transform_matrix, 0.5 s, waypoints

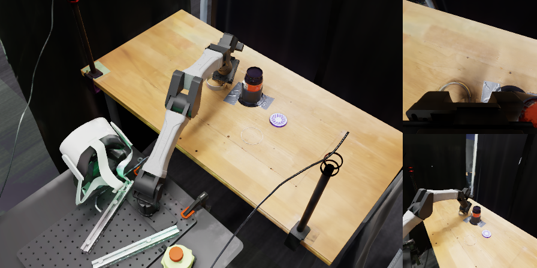R 556 214 20, 50 23 -84, 42 -91 0, 29. Camera -297 -553 1137, 43 45 -78, 73 -69 0
matrix: 0.760 0.420 0.495 0.556 0.354 -0.907 0.227 0.214 0.545 0.002 -0.839 0.020; gripper: 0.029

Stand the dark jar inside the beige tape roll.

matrix: 0.729 0.427 0.536 0.557 0.347 -0.904 0.249 0.215 0.591 0.004 -0.807 0.048; gripper: 0.028
